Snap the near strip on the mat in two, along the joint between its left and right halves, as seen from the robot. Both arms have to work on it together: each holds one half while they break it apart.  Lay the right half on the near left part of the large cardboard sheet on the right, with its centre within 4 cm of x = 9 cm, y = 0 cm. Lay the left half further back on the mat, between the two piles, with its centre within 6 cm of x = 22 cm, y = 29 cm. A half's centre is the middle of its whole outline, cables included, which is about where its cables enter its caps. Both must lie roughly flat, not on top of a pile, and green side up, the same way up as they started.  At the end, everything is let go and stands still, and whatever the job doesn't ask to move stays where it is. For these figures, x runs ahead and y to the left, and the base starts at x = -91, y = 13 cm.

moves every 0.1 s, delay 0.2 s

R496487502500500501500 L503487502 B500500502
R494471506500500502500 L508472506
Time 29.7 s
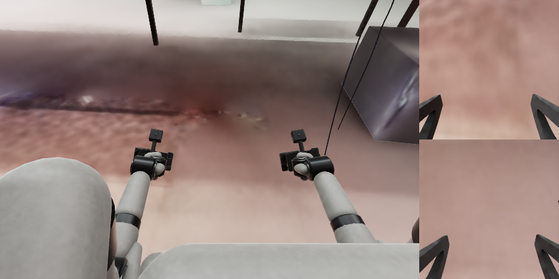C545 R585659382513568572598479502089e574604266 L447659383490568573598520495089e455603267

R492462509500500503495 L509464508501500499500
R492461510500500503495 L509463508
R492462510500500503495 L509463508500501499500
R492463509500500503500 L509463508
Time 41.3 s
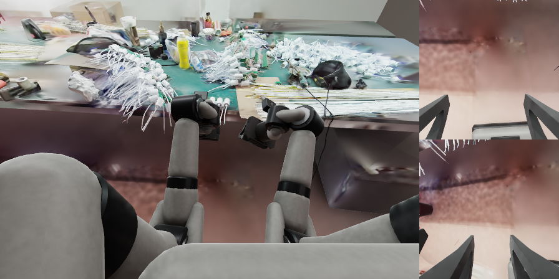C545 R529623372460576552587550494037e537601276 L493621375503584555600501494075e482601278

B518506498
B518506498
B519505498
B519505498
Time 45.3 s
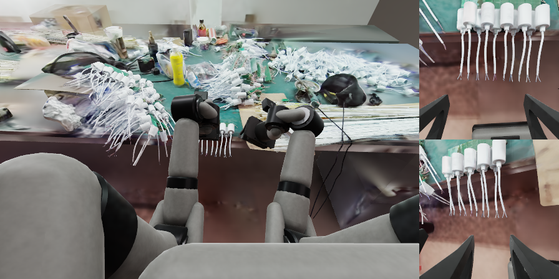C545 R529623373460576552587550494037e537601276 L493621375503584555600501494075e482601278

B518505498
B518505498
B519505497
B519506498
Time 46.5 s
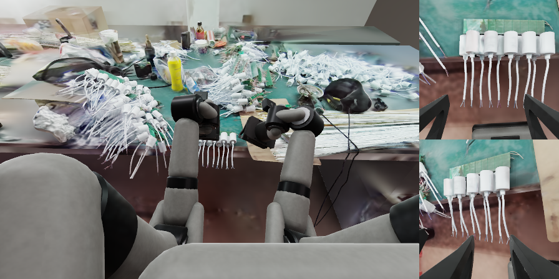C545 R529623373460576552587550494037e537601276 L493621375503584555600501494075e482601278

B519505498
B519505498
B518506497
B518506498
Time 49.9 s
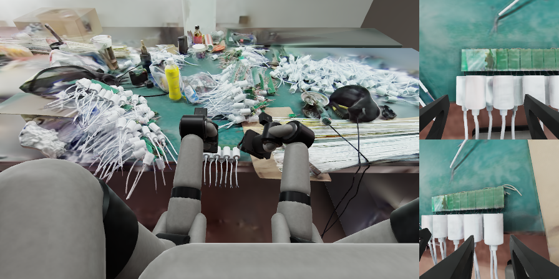C545 R529638375460575552587550494037e542603273 L492639377502584554600501494075e483602275

R496500500 L502503500
R496499499
R497500499
R497500499
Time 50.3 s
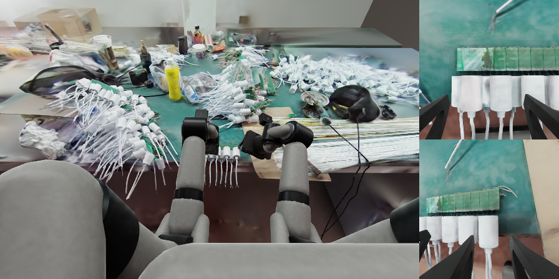C545 R530639375462576552587548494037e541603273 L493640378503584554600501494075e484602275

R496499499
R497499499
R498499499
hold
hold
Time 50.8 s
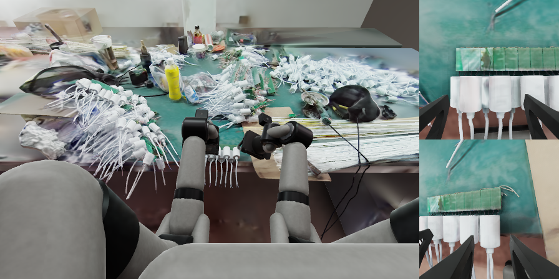C545 R530639375461576552587549494037e541603273 L493640378503584553600500494075e484602275

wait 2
R498501501 L499501501
R496504502 L498503502
R496505503 L498503502
R497503503 L499503502501501500500
R498503504501499500500 L499503502
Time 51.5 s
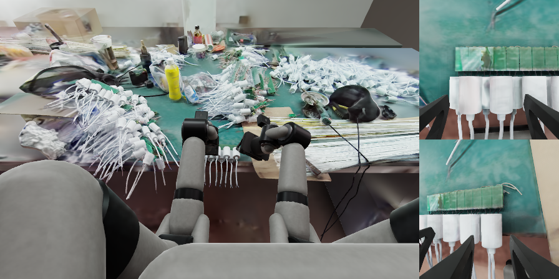C545 R528641375460576551587549494037e541603273 L493642378504585553600500494075e484602275

R498503504 L498505501
R499505503 L498506501
R500504504 L499505501e505499500
R500505504 L499504501e506498500
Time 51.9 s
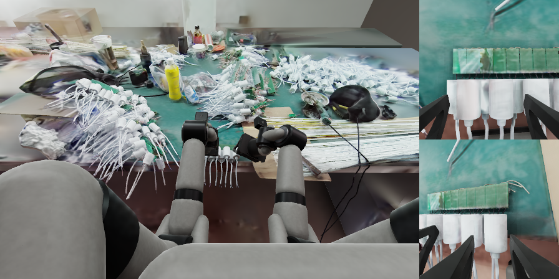C545 R526643375458575551586551495037e541603273 L493644379504584554600499493075e484602275

R501505504 L501502502
R500504504 L502505500
R500504504 L500505500
R500504504 L500504500
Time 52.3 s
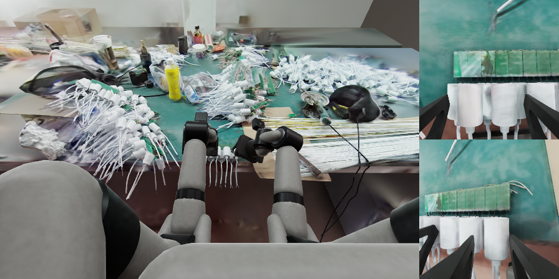C545 R525645376458575551586551495037e541603274 L493645380504584554600500493075e485602275

R500504505 L501503501
R501501504 L500502500
R501501502 L500502500
R502502502 L500501501
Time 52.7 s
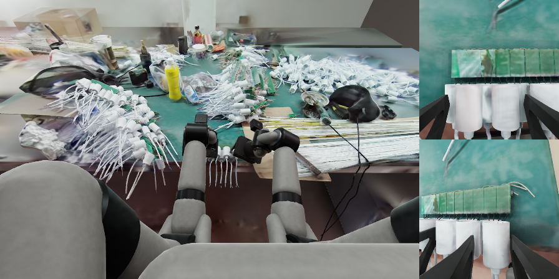C545 R524647378459575551586550496037e541602274 L493647380504584554600500493075e485602275

R502502501500501499464 L500501501500500500460
R502502500499501499464 L501499501500500500460
R501499501500500499475 L502498500500500499460
R501499501500500499475 L503499500500500499460
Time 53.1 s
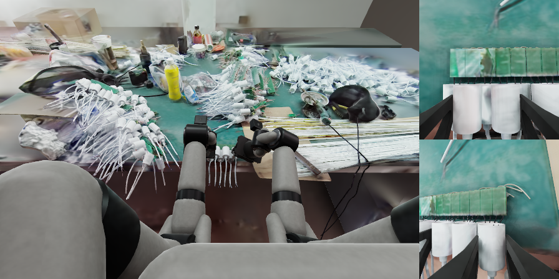C545 R524647378460576552587550495026e541602275 L492648380503584554600500494062e485602275

R501500500500500499475 L502498500500500500460
L502498500
L502498500
L501498500
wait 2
R500495500 L501495500
R500491501 L500491500
R500486500 L500485501500500499490
R501482501500501501490 L501480502
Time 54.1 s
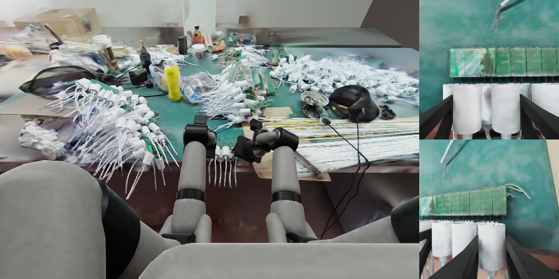C545 R524647378460576551587549496026e541602275 L492648380503584554600500494062e486602275

R502480502501501504490 L501478504501501497490
R503482502501501506490 L501479504501501495490
R503487501501501508490 L500484503501501492490
R502490502501500509490 L499486503501501492490
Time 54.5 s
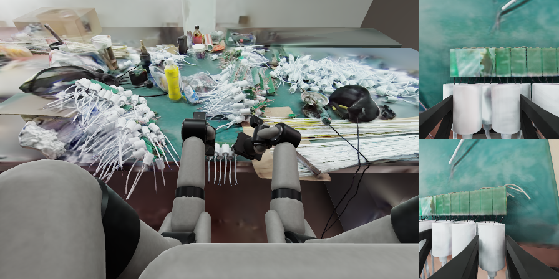C545 R524643377458576551586550496026e540602275 L492643379504585553600498495062e485602276

R505492501501500508490 L498489503501501493490
R508492501501500507490 L496490503501501493490
R508493500501500505490 L494492502501501495490
R508493500501500503490 L493492503
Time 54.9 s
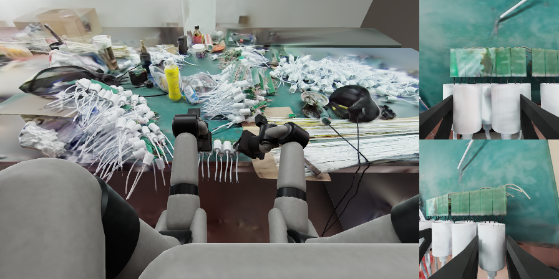C545 R525641378451571551581559495026e541602276 L490640380513584553599488495062e484602277

R510494500 L492493502
R509495501 L492494502501500499490
R510494502 L491494502
R511493502 L490495502
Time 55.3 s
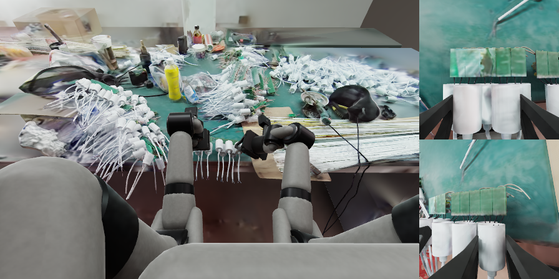C545 R527640377449569551579561496026e543602276 L489638380517583553598484494062e482602277

R510493502 L492495502
R507494502 L495496502
R505494502e506500500 L497497501
R505494502e506500500 L496497501
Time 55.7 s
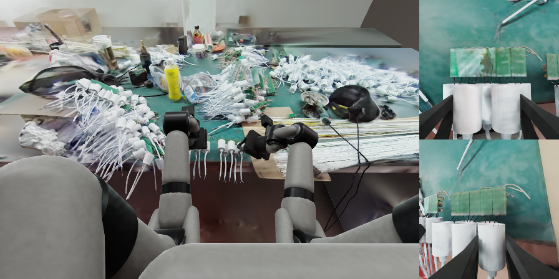C545 R528640377449569551579561496026e544602276 L488638381517583553598483494062e481602277

R507496503 L496497501
R505498502 L496497501
R503497501 L497497500
R501497501 L499497500
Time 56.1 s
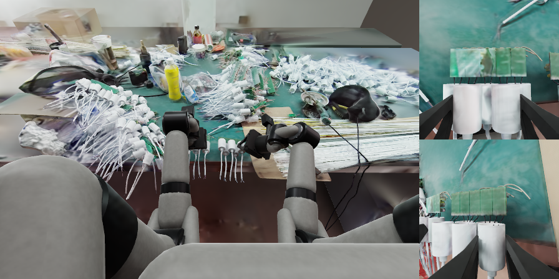C545 R529639377448568551578562496026e545602276 L487638381517583553598483494062e481602277

R501498501
hold
hold
hold
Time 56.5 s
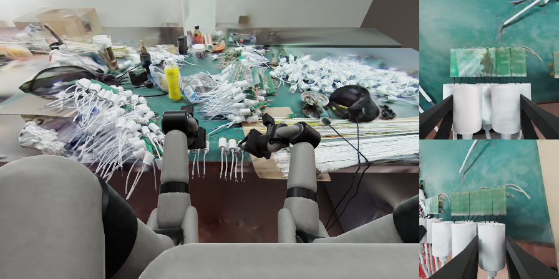C545 R529638378448568552578562496026e545602276 L487638381517583553598484494062e481602277

hold
B505501500
B510502499
B515502499
B518503498
B519503498
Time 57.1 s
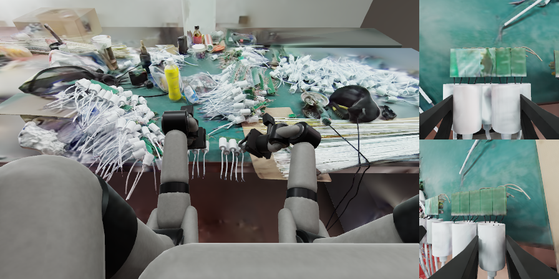C545 R529638378448568552578562496026e545602276 L487638381517583553598484494062e481602277

B519503498
B519503498
B519502498
B519502498
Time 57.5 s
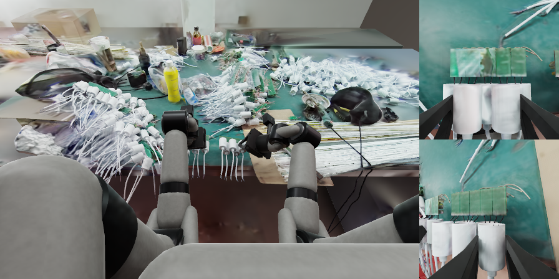C545 R529638378448568552578562496026e545602276 L487638381517583553598484494062e481602277

B519502498
B514502499
B509501500
hold
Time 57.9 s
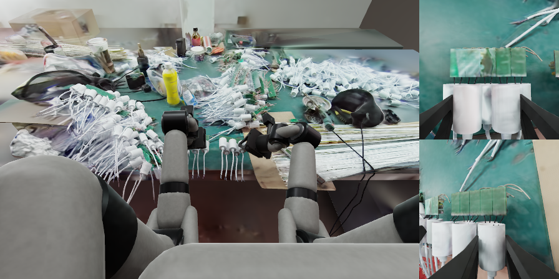C545 R529638378448568552578562496026e545602275 L487638381517583553598484494062e481602277

hold
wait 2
R503497501 L498499503500500501490
R507496502500499500490 L497499506
R512494503499497498490 L494500512500499503490
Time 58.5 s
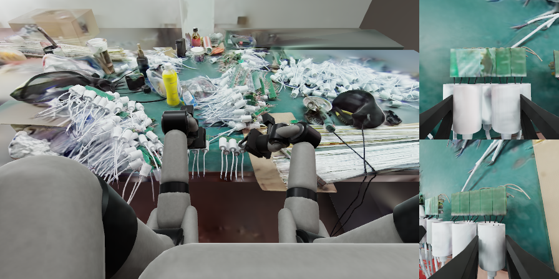C545 R530638378448568552578562496026e546602276 L487637381517583553598484494062e480601278

R515492503499495496490 L492501515500499504490
R518491505500494496490 L490499519500498505490
R520493506500493495490 L489496522501498506490
R523497506499493494490 L489495524501498506490
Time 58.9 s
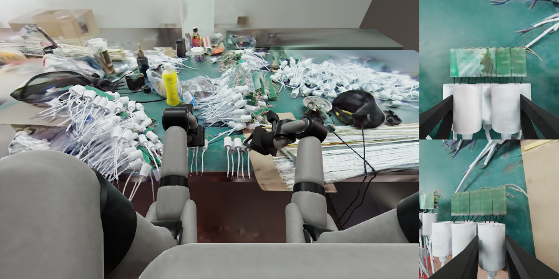C545 R535637379449571549581559499026e550601279 L485639385515584552599486494062e480599281

R523498506499493494490 L489496525501498506490
R523499506499493494490e537484511 L487498525501498507490
R521500506499493495490e537482510 L489499524501498506490
R523504506499495494490 L490503521500498505490
